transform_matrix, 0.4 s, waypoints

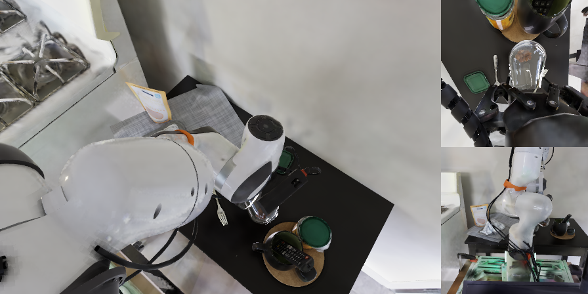R 488 -110 108, -4 -6 -100, -97 22 2, 77. Camera 232 -205 912, 35 29 -89, 64 -77 -1
matrix: -0.220 -0.975 -0.036 0.488 -0.974 0.222 -0.056 -0.110 0.063 0.023 -0.998 0.108; gripper: 0.077

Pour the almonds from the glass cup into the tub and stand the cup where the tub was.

matrix: -0.206 -0.976 -0.066 0.489 -0.935 0.216 -0.281 -0.113 0.289 0.004 -0.957 0.097; gripper: 0.037
